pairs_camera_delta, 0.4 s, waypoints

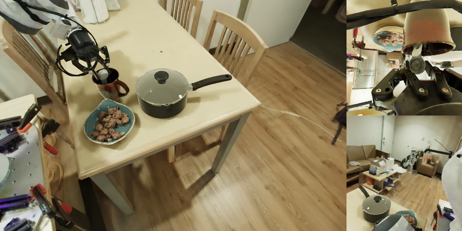R -262 -154 690, 56 83 -1, 76 -50 42, 42. Camera 584, 0 -63 -78

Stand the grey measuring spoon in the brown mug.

rotation rx=+0.0 ry=-0.2 rz=-0.3 grip=+17
